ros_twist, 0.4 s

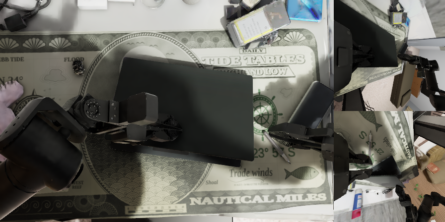R 305 -272 72, 18 81 -57, 52 41 75, 12. L 311 -32 124, -11 -74 -67, -99 0 16, 0. Camera 302 1 848, 7 -1 -100, 0 -100 1

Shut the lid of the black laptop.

right_twist: {linear: {x: 0.072, y: -0.003, z: -0.008}, angular: {x: -0.04, y: -0.35, z: 0.33}}
right_gripper: {position: 0.027}
left_twist: {linear: {x: -0.048, y: 0.006, z: -0.121}, angular: {x: 0.00, y: 0.01, z: 0.00}}
left_gripper: {position: 0.000}
